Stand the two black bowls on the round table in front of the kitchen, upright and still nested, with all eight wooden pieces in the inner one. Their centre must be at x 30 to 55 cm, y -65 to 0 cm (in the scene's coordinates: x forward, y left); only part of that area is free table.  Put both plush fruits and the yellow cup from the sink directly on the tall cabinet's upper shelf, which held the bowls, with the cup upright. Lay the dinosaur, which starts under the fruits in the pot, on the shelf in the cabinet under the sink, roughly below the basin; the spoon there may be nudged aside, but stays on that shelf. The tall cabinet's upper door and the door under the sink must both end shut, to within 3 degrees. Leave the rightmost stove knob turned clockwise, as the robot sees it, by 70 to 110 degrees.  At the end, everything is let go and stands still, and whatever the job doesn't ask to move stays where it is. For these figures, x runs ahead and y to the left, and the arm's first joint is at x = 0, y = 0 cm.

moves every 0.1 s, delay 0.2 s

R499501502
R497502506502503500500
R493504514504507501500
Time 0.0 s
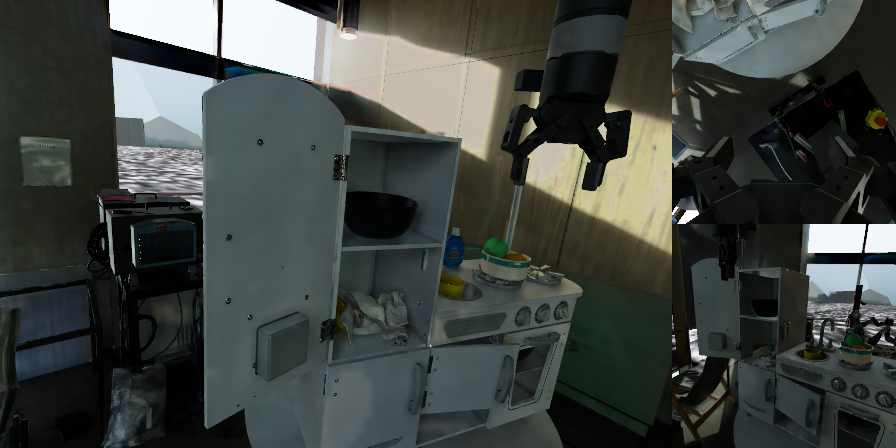C512 R577503362501600501600499490085

R488507522507511502500
R483511531510516503500
R477514538512520504500
R472517544514524506500
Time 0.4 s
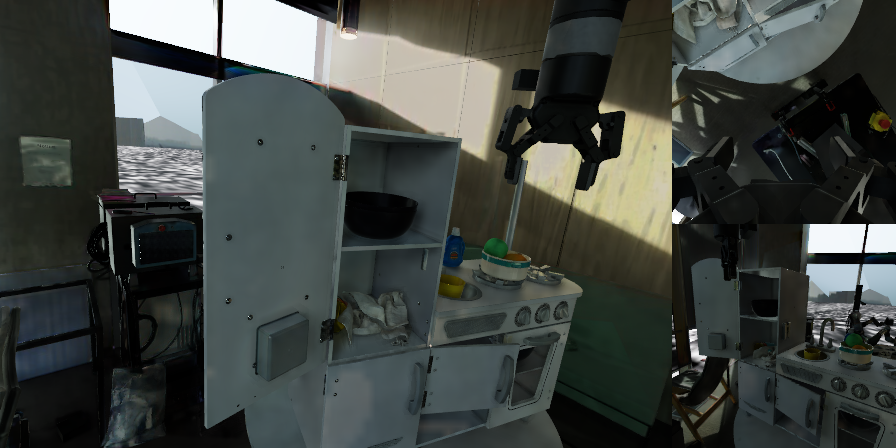C512 R575503366500600505599501484085

R466518547516528508500
R462519549517531511500
R458519549518532513500
R455519547518533516500
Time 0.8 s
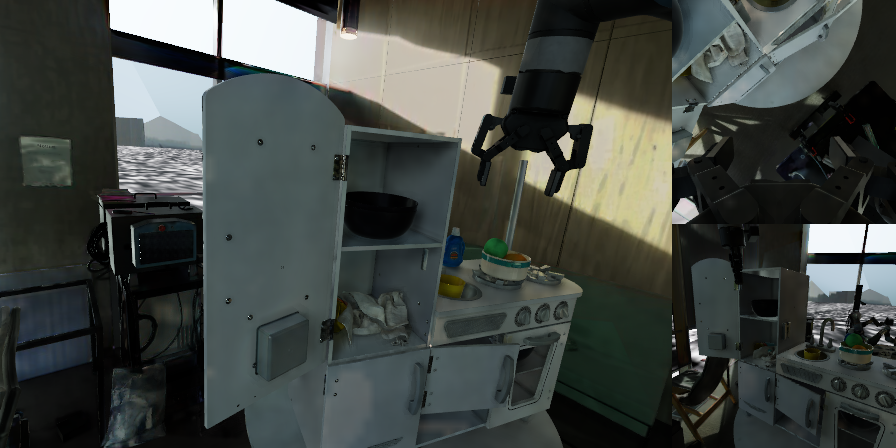C512 R568506377497598518593509465085

R453518543517534519500
R452516539516533521500
R452515534515532523500
R454513528514530524500
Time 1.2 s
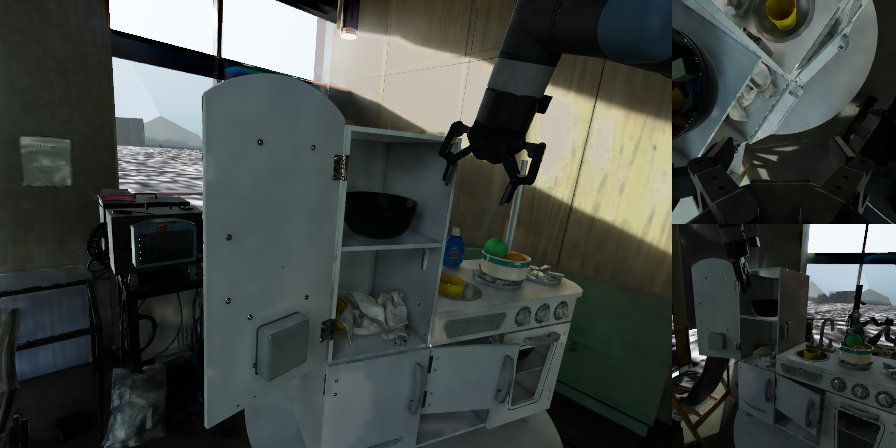C512 R558510389491593535578528444085

R456512523513528525500
R460510517511525524500
R464509513509522523500
R469507509507519521500
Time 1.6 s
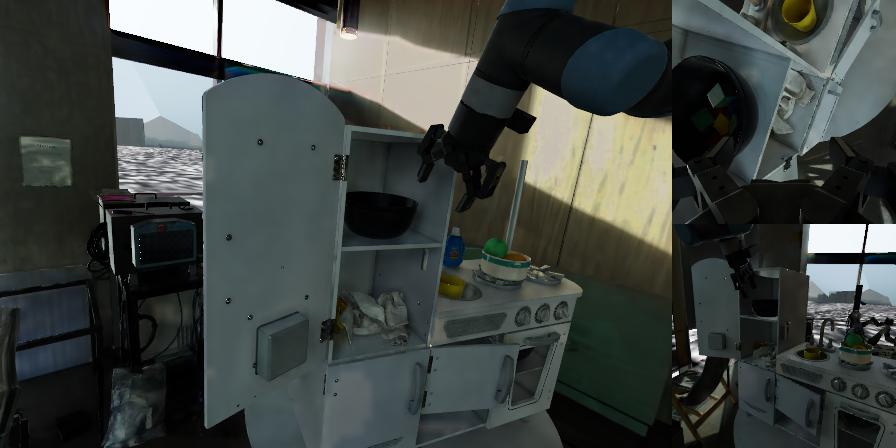C512 R547512396483586549554549432085

R475506505505515517500
R482505502503511513500
R489505500502507508500
R494505499501504504500
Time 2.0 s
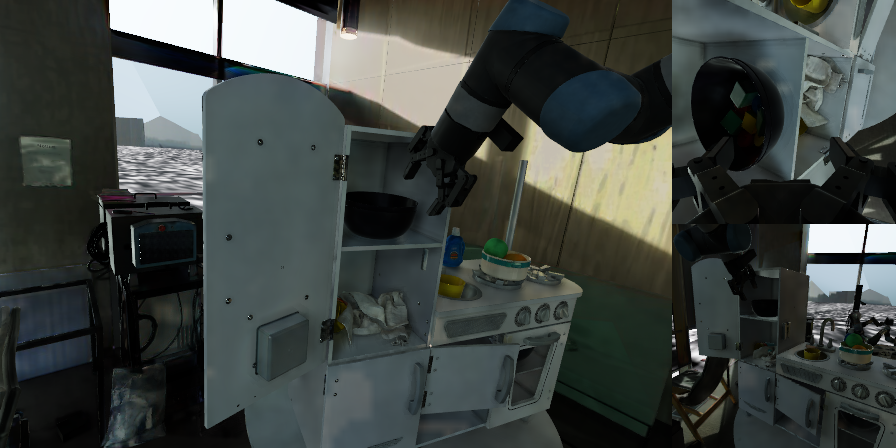C512 R539513399478579557534561429085

R497505499
R499505498
R500505498
R500504498
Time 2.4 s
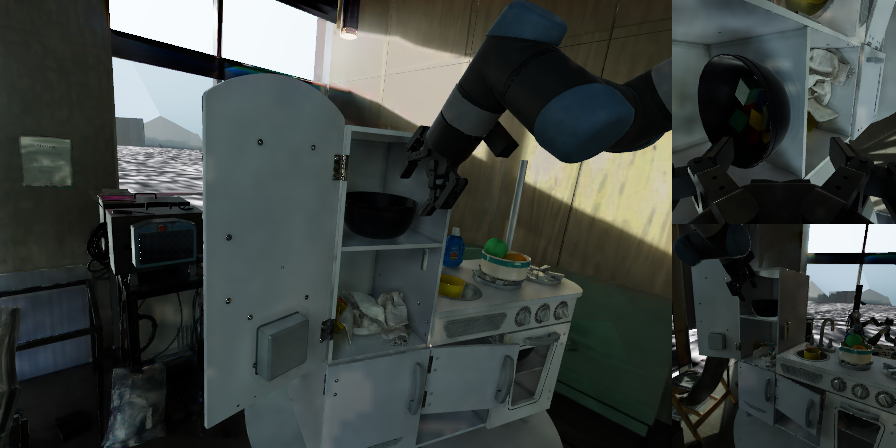C512 R538513399476577559529563429085

R500503499
hold
hold
hold
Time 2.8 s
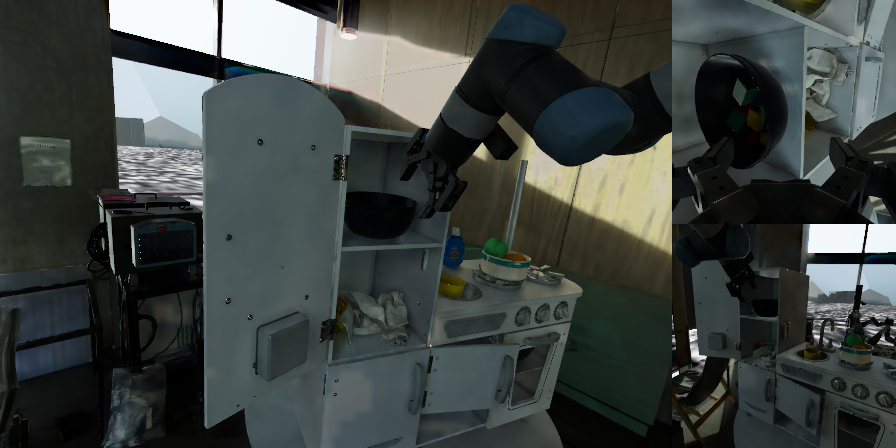C512 R538514398477578559529563428085

hold
hold
R499502505498500500460
R498505510497500499460
R497507515496500499460
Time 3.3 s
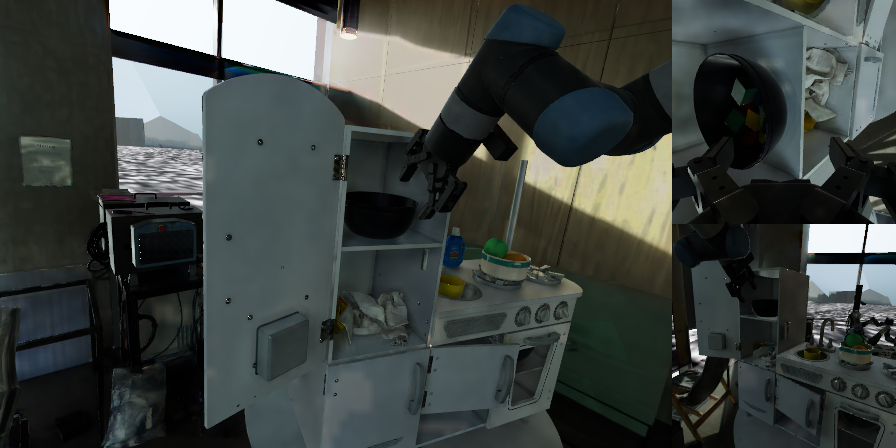C512 R538514398477578558529563428085

R497507515497500499490
R496508517496500499464
R496509518496500498478
R496510519495500498490
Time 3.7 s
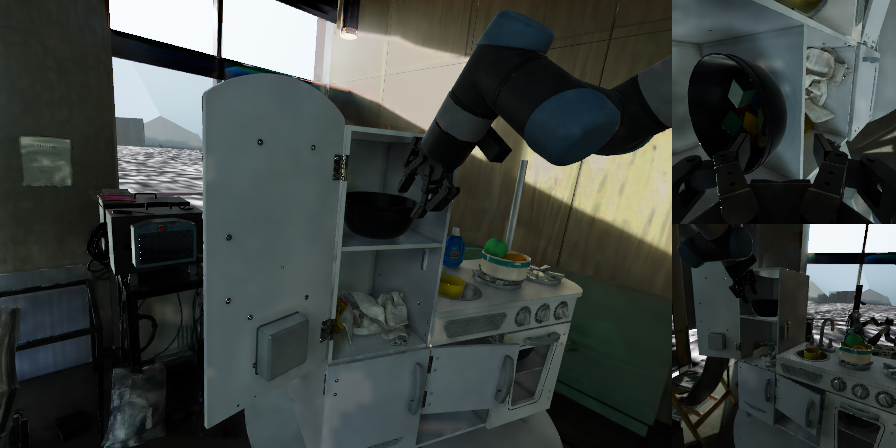C512 R537516401478580556530560426045

R496507516496500498490
R497509515494500498500
R497510513493500497500
R497511512491500497500
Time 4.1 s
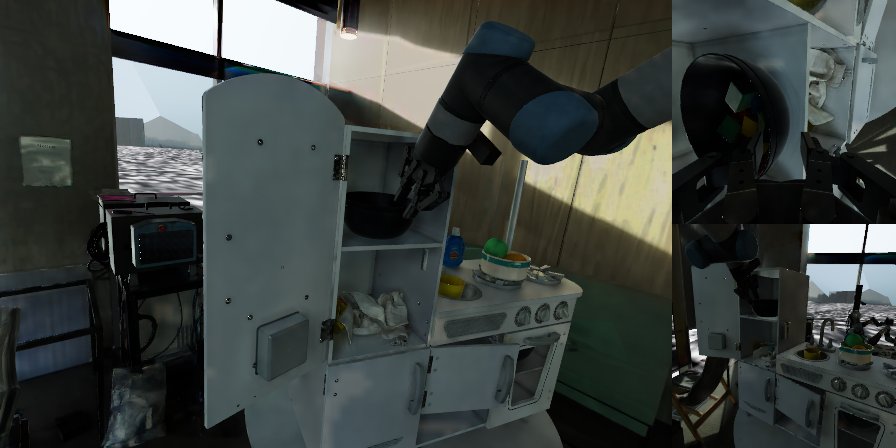C512 R536519405479582553531557424035

R497509510493500497500
R497509509492500497500
R498509508492500497500
R498510507492500497500
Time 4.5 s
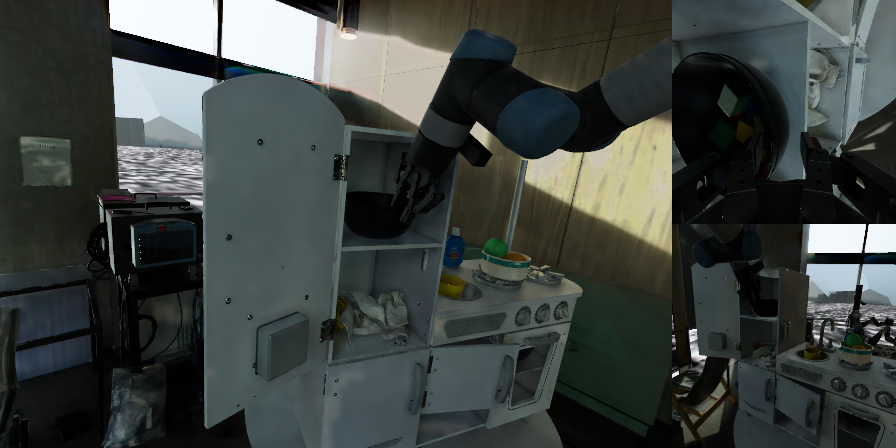C512 R536522407482586547533550420035

R498509507492500497500
R499507506494500498500
R499504504496500499485
R499502503498500500485
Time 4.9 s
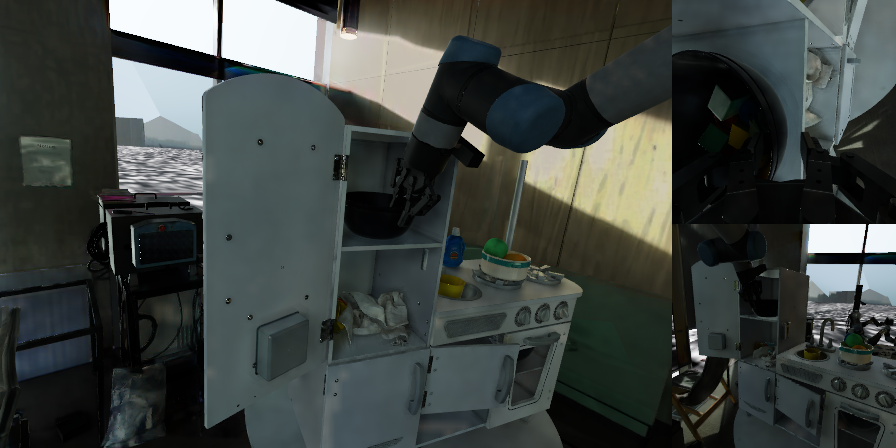C512 R535524408484590541534544417035

R500500503499500500485
R500499502
R500498502
R500498502
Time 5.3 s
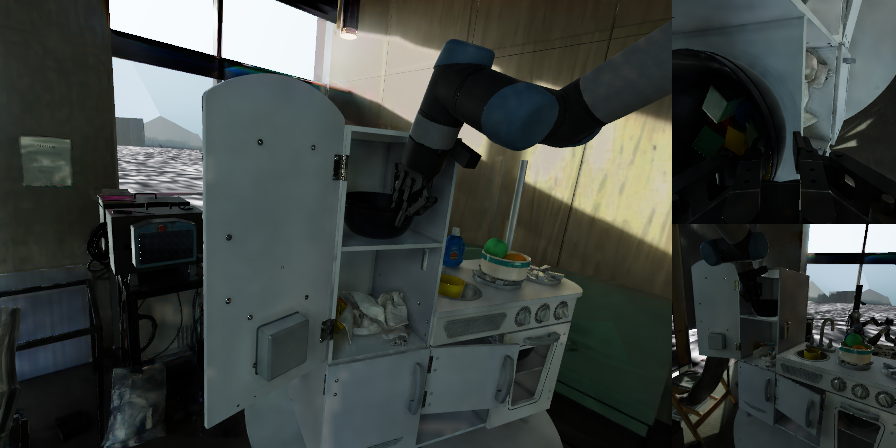C512 R535525409484591539534542416020

R500499502
hold
hold
hold
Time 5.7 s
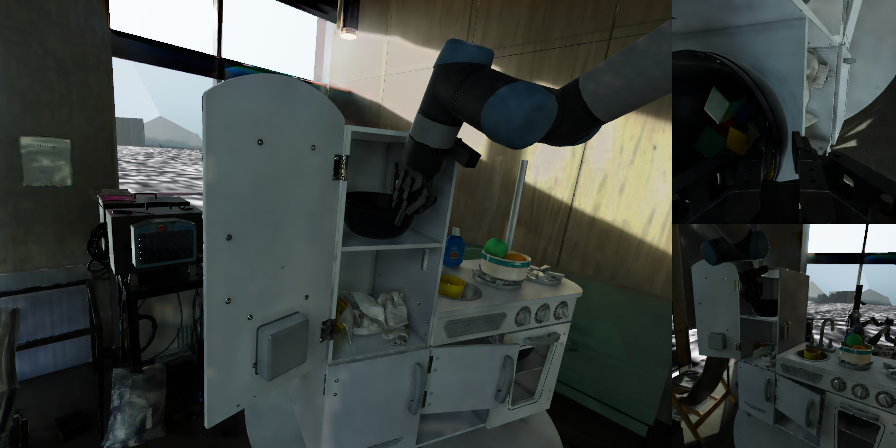C512 R535525409484591539534542416020

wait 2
R500500499500500500490
R500500499500500500490
R500500499500500500480
R500500499500500500481
R500496498500500500490
R501493497499500500490
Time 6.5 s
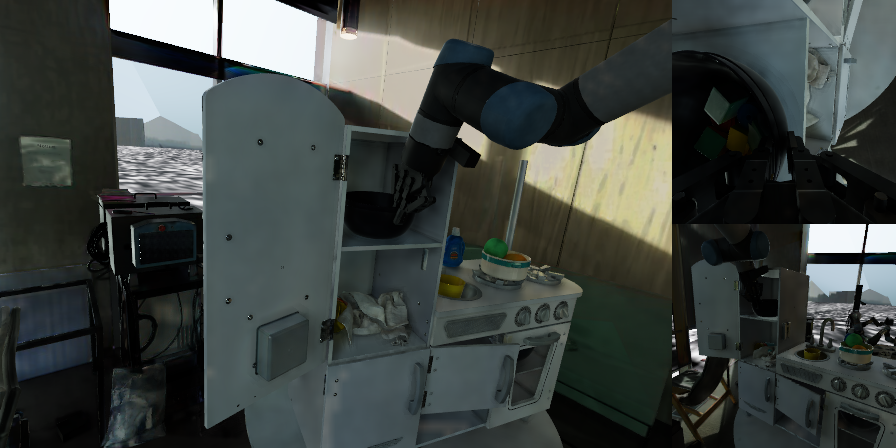C512 R535525409484591539534542416010

R501489496499500500494
R501486496499500500494
R501483496499500500494
R501482496
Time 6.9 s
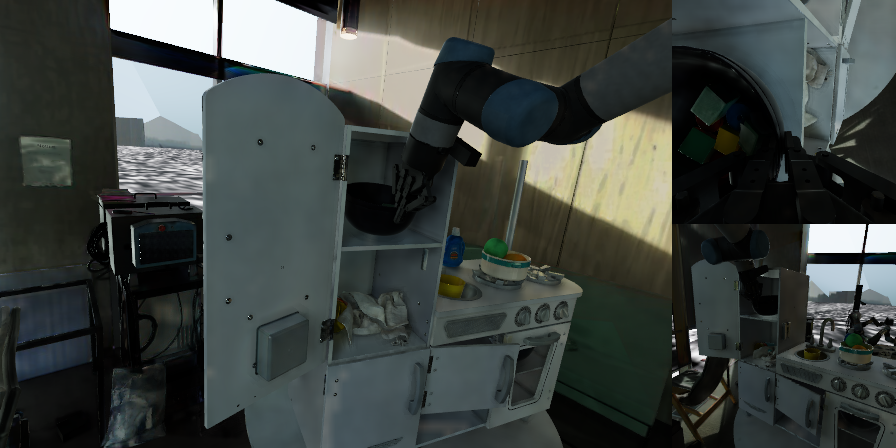C512 R535524409485591538534541416005

R501485497
R501488498
R500491499
R500494500
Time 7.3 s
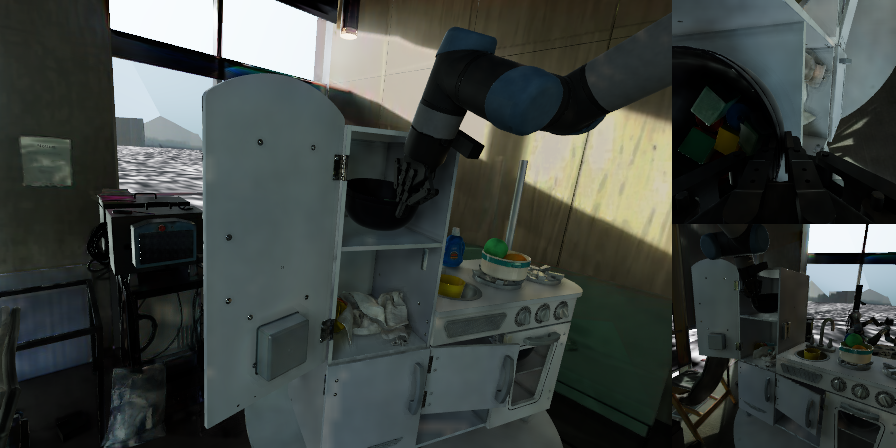C512 R536521408485591537535540415005

R500495500
R500497500
hold
hold
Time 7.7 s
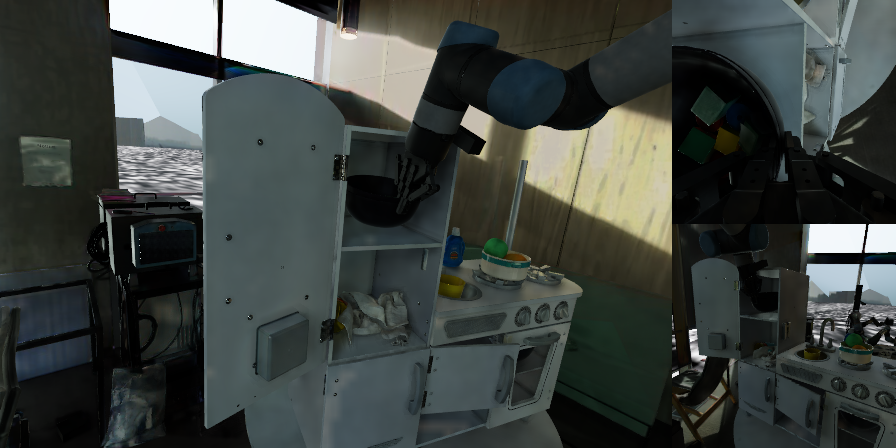C512 R536519408485591538535541415005

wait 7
R504503490500497499495
R513506465502489497495
R526512431504479494495
R538521398507469491495
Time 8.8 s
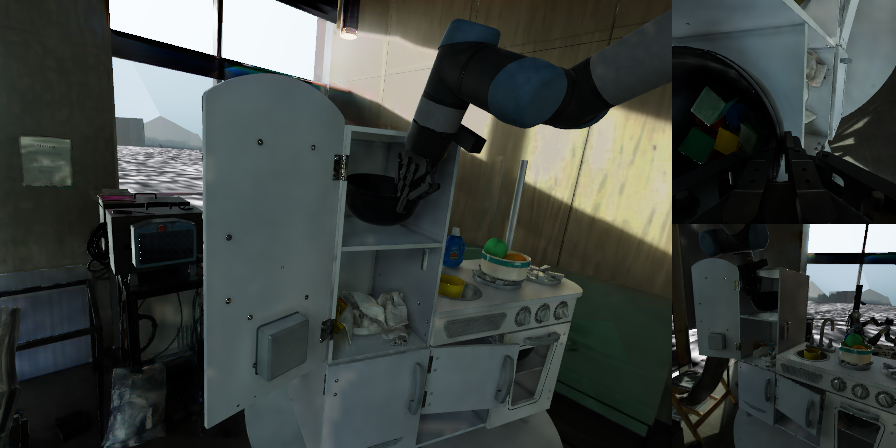C512 R536519406484591538535541416005

R546531377508463490495
R537528399507470492495
R536533404507471492495
R528530425506477494495
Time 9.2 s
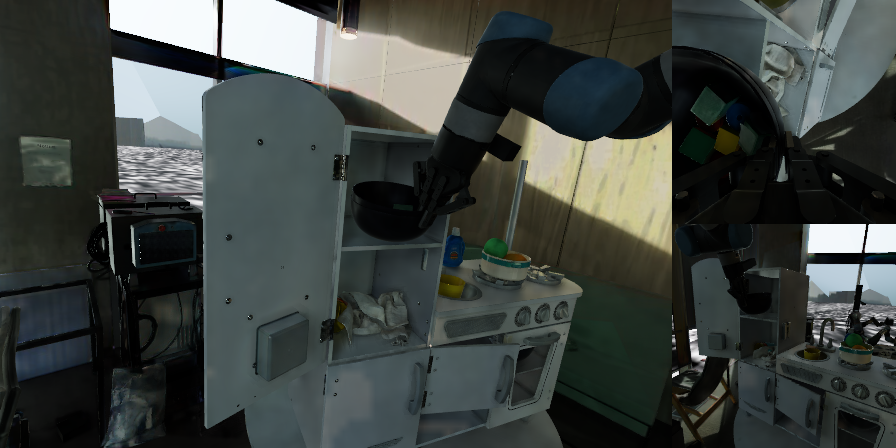C512 R545524383481590538557542429005

R519523447504483495495
R512515466503489497495
R506509481502494498495
R502504490501497499495
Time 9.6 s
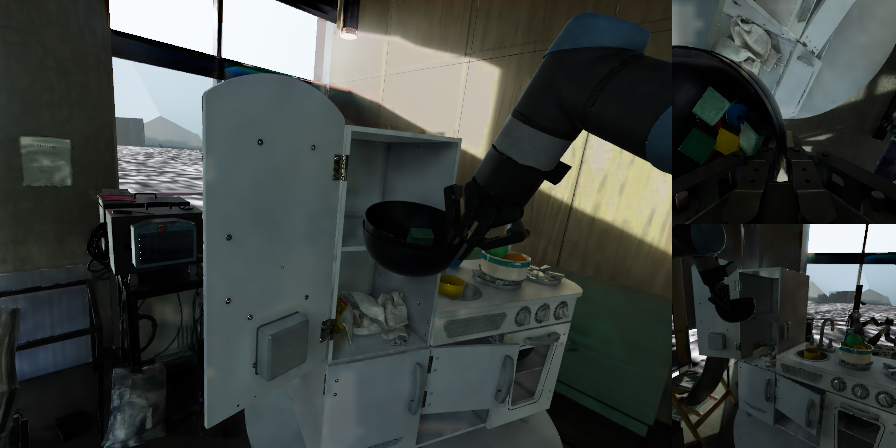C512 R552530367479590539570542442005

R501502495
R500501497
hold
hold
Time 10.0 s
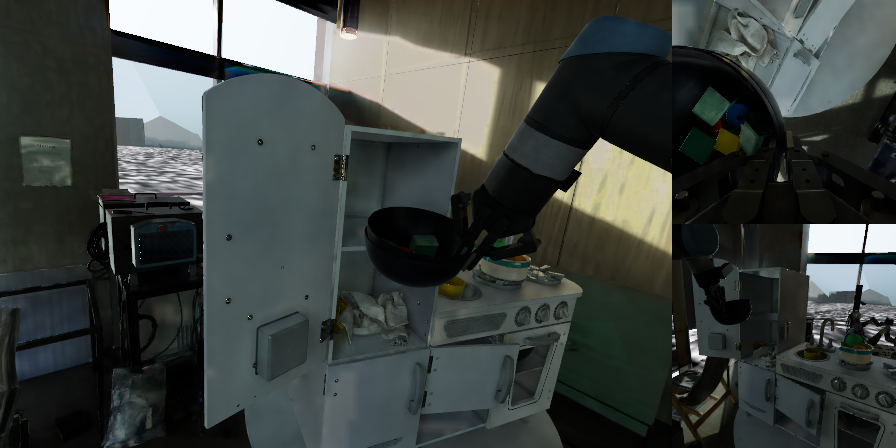C512 R552531365479590539572541444005

hold
R501503502500499500495
R503513507498498498495
R507528514497495495495
R512547522494493492495
R518567528492490490495
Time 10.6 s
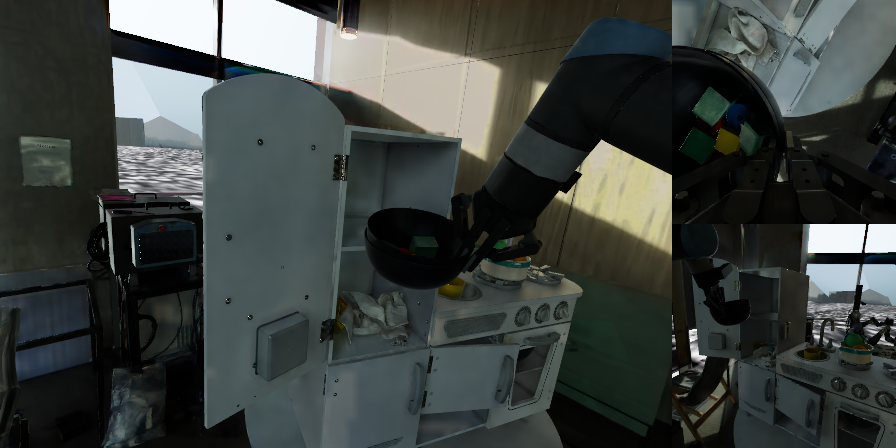C512 R553533365479590538573541446005

R526585531489487488495
R534600529487484488495
R541612524485481488495
R548619515483479489495
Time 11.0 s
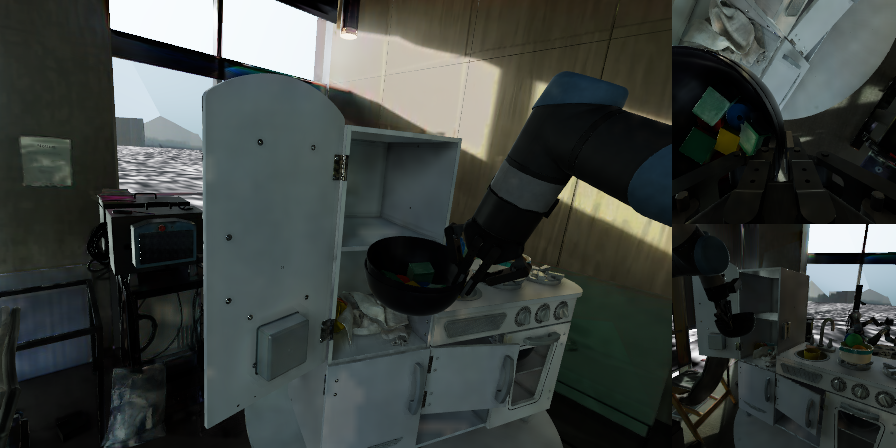C512 R557549372484594531581530450005

R539593508486484492495
R541594498485483494495
R543593489485483496495
R545597479483481498495
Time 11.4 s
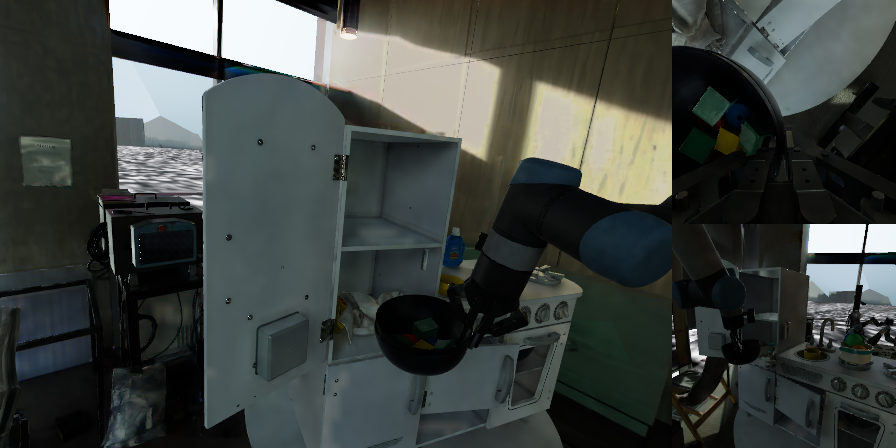C512 R567575376489598517591517461005

R545597470483480499495
R542591463483481501495
R537580459484482503495
R530566459486485504495
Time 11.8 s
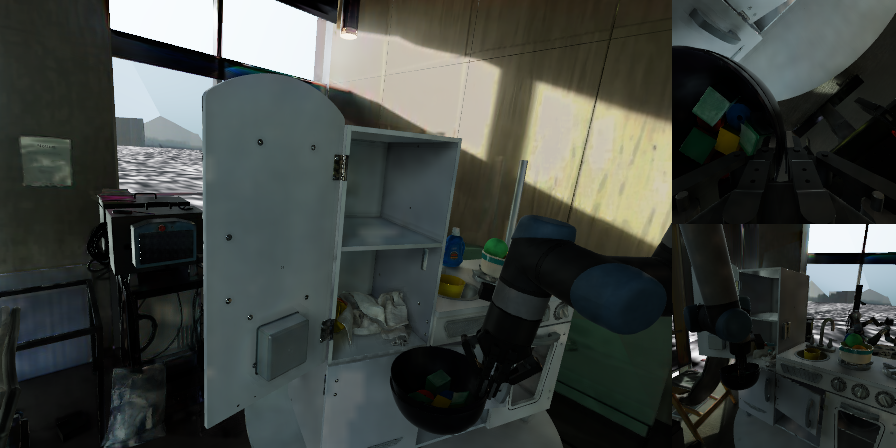C512 R577597371490599502596510474005

R523552463489488505495
R515537471492491504495
R509523480494495503495
R505513488496497502495
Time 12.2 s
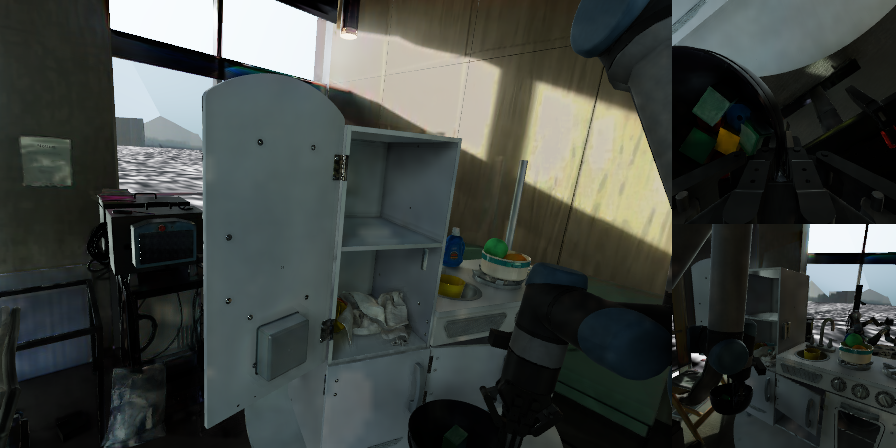C512 R585613362488599490598511486005

R503507493
R501504496
R501503498
R500502499
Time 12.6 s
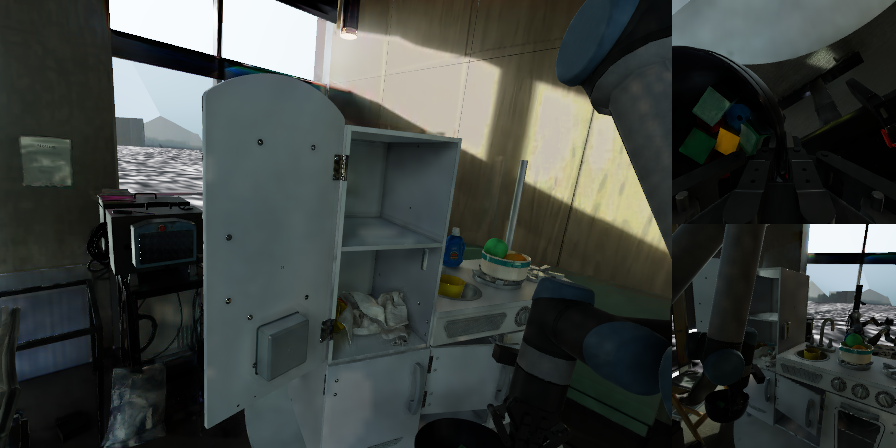C512 R586615360487598487599511488005

hold
hold
R502504504500501500495
R506512516502504501495
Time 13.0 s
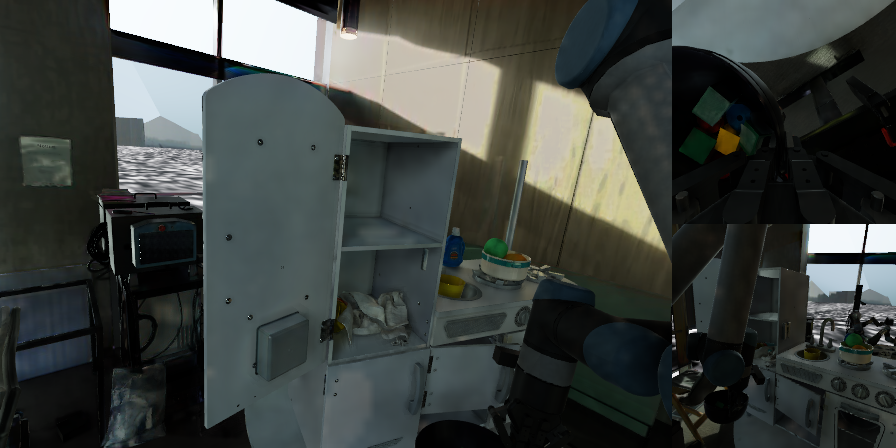C512 R586616359487598486599512488005

R515524532503509502495
R525540550505515503495
R538558563507520504495
R550574570509524505495
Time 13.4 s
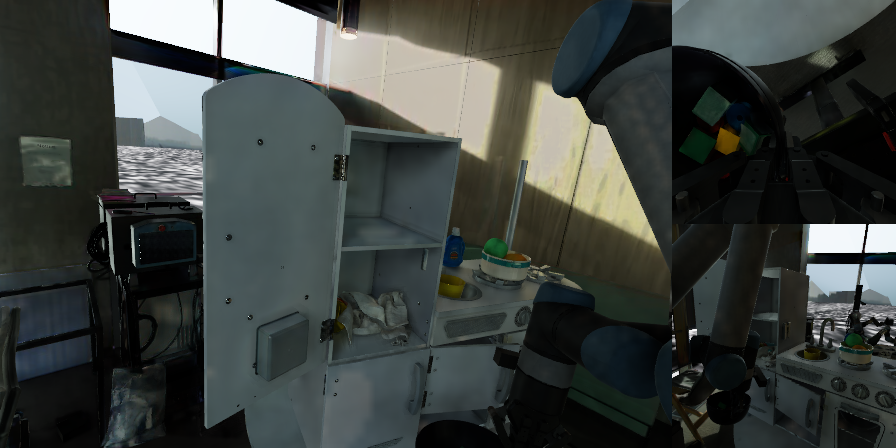C512 R588620363485598488598513484005

R560588569510527505495
R550571551508522504495
R554577543509523503495
R555580533509523503495
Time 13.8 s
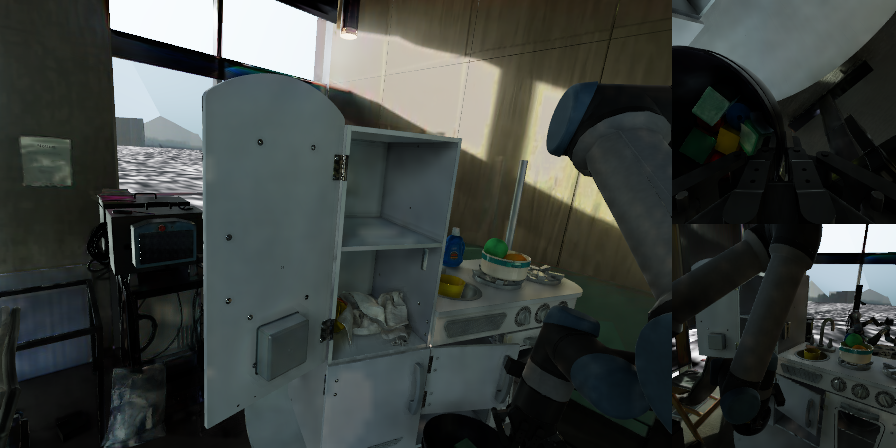C512 R599637380479598498592519466005

R557585525509524503495
R554584517509523503495
R546574509508520502495
R534556504507516501495
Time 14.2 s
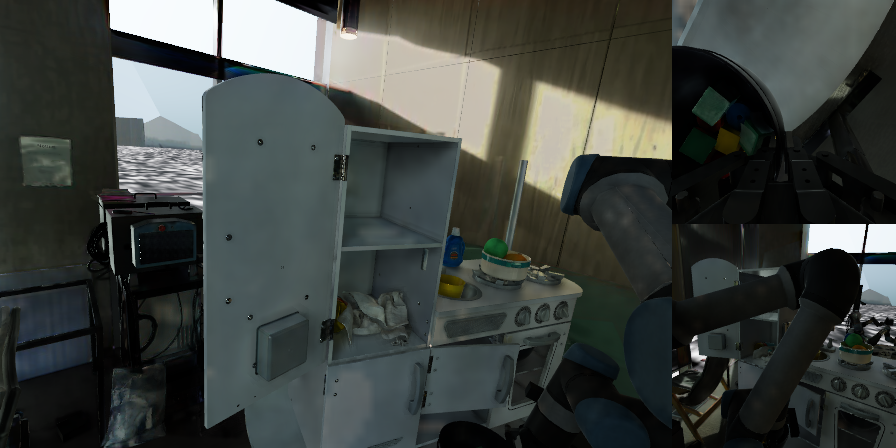C512 R612656387477597509584524451005

R522537501505511500495
R513521501503506500495
R507511501502503500495
R504505501
